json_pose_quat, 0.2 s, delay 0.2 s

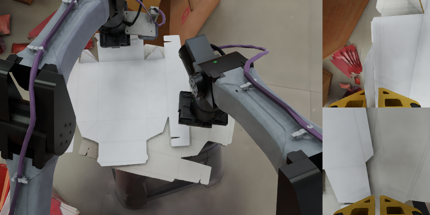R 334 -50 42, 0 8 -100, 1 -100 -8, 0. L 528 159 65, 27 6 -96, -95 -15 -27, 2. Camera 118 7 700, 34 4 -94, 10 -99 0
{"right": {"position": [0.334, -0.050, 0.042], "rotation": [0.041, -0.999, -0.005, 0.002], "gripper": 0.000}, "left": {"position": [0.528, 0.159, 0.065], "rotation": [0.109, -0.754, 0.643, -0.084], "gripper": 0.002}}

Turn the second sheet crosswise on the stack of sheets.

{"right": {"position": [0.329, 0.023, 0.048], "rotation": [0.086, -0.995, -0.042, 0.008]}, "left": {"position": [0.518, 0.152, 0.041], "rotation": [0.079, -0.748, 0.655, -0.066], "gripper": 0.000}}
